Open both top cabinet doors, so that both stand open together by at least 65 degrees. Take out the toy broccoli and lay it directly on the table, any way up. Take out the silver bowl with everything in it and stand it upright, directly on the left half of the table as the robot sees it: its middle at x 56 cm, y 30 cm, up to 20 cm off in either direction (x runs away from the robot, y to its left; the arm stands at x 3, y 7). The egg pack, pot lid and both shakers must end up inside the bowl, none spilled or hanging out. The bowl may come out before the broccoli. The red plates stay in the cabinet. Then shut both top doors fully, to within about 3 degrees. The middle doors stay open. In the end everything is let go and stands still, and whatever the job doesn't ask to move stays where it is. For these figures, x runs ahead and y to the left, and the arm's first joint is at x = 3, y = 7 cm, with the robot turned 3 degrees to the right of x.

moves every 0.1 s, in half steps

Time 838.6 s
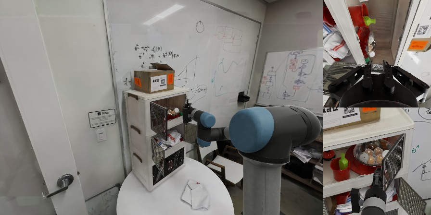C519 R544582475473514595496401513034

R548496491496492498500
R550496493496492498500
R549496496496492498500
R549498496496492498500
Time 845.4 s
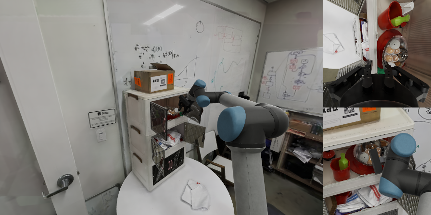C519 R540595497464583542446445564034

hold
hold
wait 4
R496502511
R487504520
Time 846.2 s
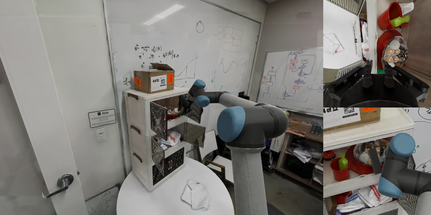C519 R539595497464583542446445563034

R482508529
R475510534
R473514535
R472520533
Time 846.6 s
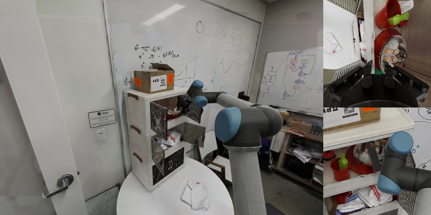C519 R536596501464583542446444563034

R474524532
R476530528
R478534527
R479536526
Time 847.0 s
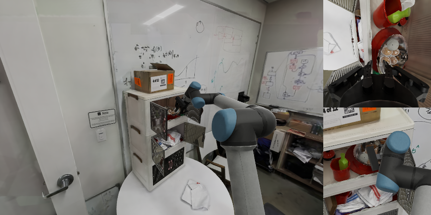C519 R534599504464583542446445563034

R481538524
R486530518
R490520513
R493512508503500500466
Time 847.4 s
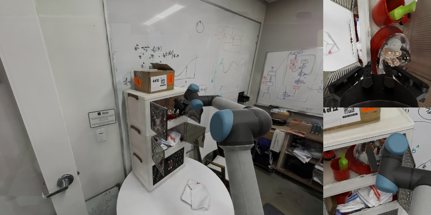C519 R532603507464583542446445563034

R496506505503500500466
R497502502500500500466
hold
R500504500500500500479
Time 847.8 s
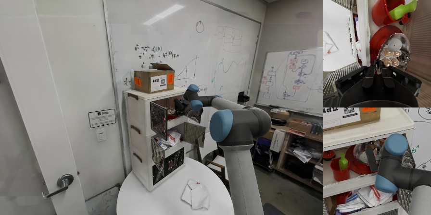C519 R531603507464583542446444563010

R500502500500500500491
R500502500500500500491
R502502499500500500491
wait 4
R502488493501500502490
R503478490504500505490
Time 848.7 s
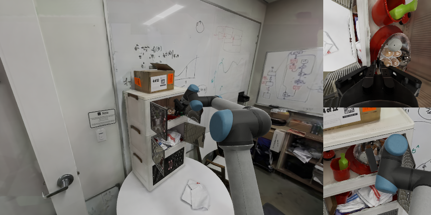C519 R531604507464583543446444563010

R505466486506500505490
R507456482508500507490
R509452478508500507491
R509450476508500507491
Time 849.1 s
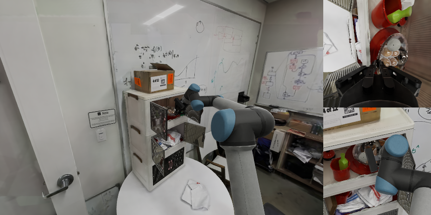C519 R531601505462581544447442562009

R511450472506500505491
R513450470506500505491
R513450468506502505491
R513450468506502505491
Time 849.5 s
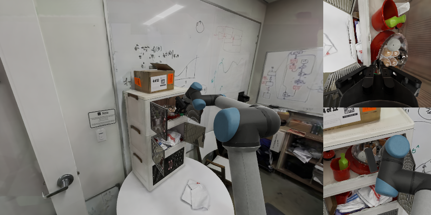C519 R532596502460580545448440561009

R513450468508502504491
R512450466507500502491
R512450466507500502491
R511458474
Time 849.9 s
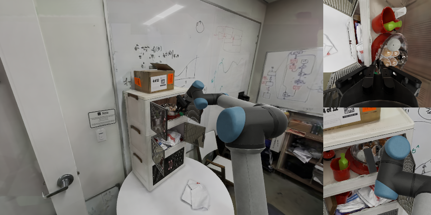C519 R533592498460578547449438560009

R510466483
R507474490
R506480495
R503484498
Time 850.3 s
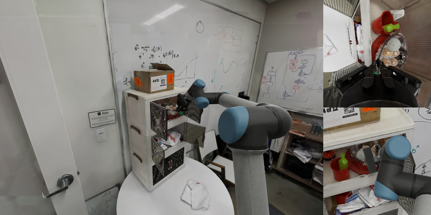C519 R534589496459578548449437559009

R503490500
R501494502
hold
hold
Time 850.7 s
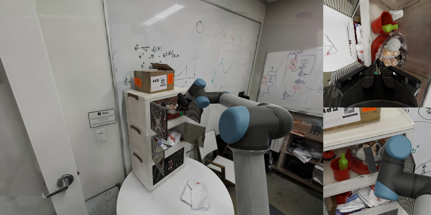C519 R534588496459577548450436559009

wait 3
R498504501
R498504501
R498506501
R498504501
hold
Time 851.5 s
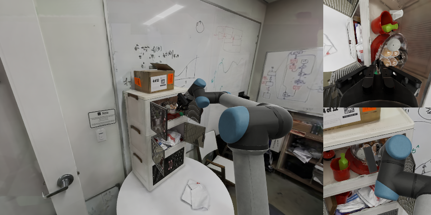C519 R534588496459577549450436559009

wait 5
R506496491
R523486468499494498491
R549472431496486495491
R575458387495476494491
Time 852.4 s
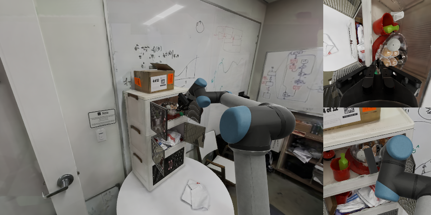C519 R535588494459578547449437558009

R597446343495468494491
R609440302494460495491
R610440269495456496491
R583454313497466500491
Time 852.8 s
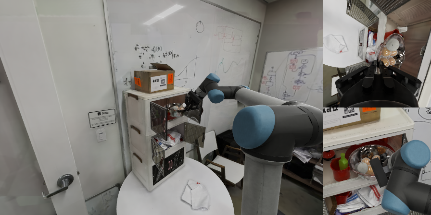C519 R548581472454580538438441551009

R573460301498466501491
R560468296501466504491
R551474287503466508491
R539480291504466509491
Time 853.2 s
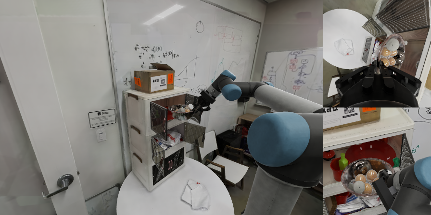C519 R556576448449580531432440541009

R528488317504472509491
R518494360504478509491
R511498407504486505491
R505500446502492503491
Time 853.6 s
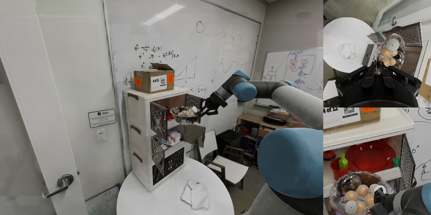C519 R559575430443578526430437533009

R504500472
R502500486
R502500493
R502500496
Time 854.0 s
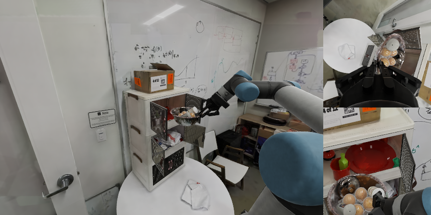C519 R559575427443578526429437532009

hold
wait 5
R499510508
R500538527500496500491
R499582556500490500491
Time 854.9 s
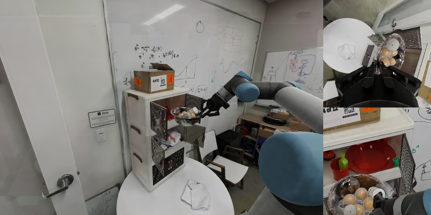C519 R559576428442577526430437532009

R496638585499482498491
R491698609500472497491
R484760622499464496491
R483718595499470496491
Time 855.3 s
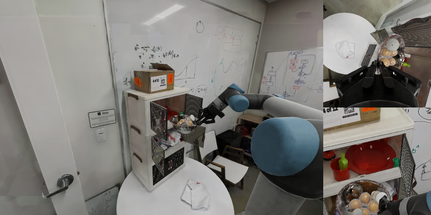C519 R559597440441578520426437525009

R475762586499466496491
R477698557499474498491
R468752551499468498491
R474696532499476498491
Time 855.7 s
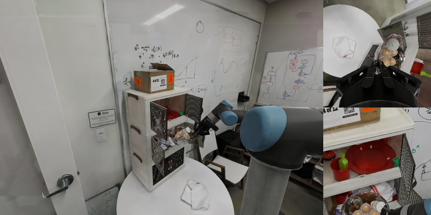C519 R557620448440579514423438517009

R463758520499468498491
R469702508499476498491
R457762489499468498491
R465704486499474498491
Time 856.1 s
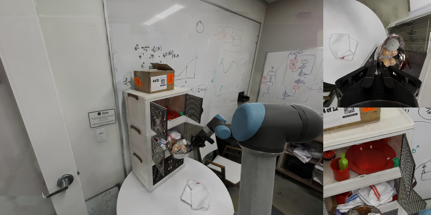C519 R553651451439579506422438508009

R453760460500466500491
R463702463500474500491
R451748431500468500491
R463690440500476500491
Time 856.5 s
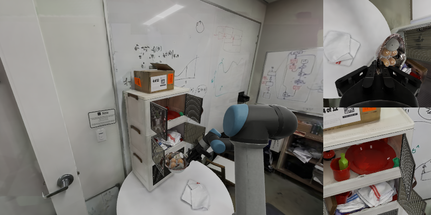C519 R548678446438579498421438498009

R455728409500468500491
R451750377498464501491
R458704394498470501491
R458710369500468503491
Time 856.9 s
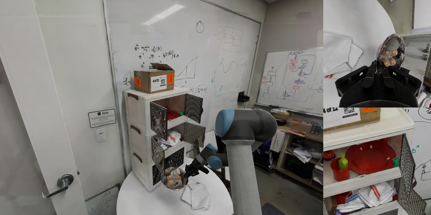C519 R543705435439578490423438488009

R459696358500468503491
R462686351500470503491
R466660358500472503491
R474622385500478503491
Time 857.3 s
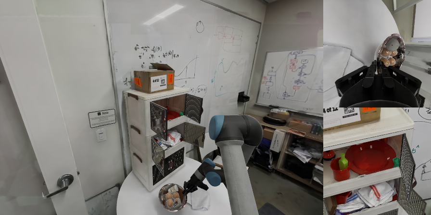C519 R539724421439577484425437480009

R483580420498486501491
R489546451500490500491
R494526472
R496514485
